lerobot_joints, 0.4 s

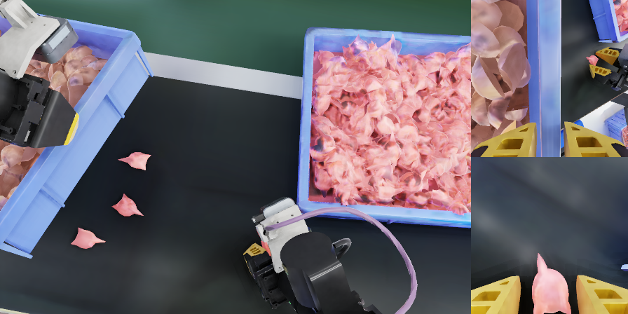R joints 40 87 18 26 2 1, 256 -24 12, 59 45 -67, 61 -79 0, 36. L joints 15 90 93 -90 30 28, 286 223 234, 18 -46 -87, -28 -87 41, 14. Camera 57 -9 800, 37 7 -93, 18 -98 0
{"right_j1.pos": 39.9, "right_j2.pos": 86.8, "right_j3.pos": 18.4, "right_j4.pos": 26.4, "right_j5.pos": 1.8, "right_j6.pos": 1.5, "right_grip.pos": 39, "left_j1.pos": 15.3, "left_j2.pos": 90.2, "left_j3.pos": 93.2, "left_j4.pos": -89.8, "left_j5.pos": 29.7, "left_j6.pos": 28.3, "left_grip.pos": 15}

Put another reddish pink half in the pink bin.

{"right_j1.pos": 39.6, "right_j2.pos": 88.3, "right_j3.pos": 19.8, "right_j4.pos": 23.6, "right_j5.pos": 1.0, "right_j6.pos": 1.2, "right_grip.pos": 27, "left_j1.pos": 15.2, "left_j2.pos": 90.4, "left_j3.pos": 93.4, "left_j4.pos": -89.8, "left_j5.pos": 30.4, "left_j6.pos": 28.3, "left_grip.pos": 0}
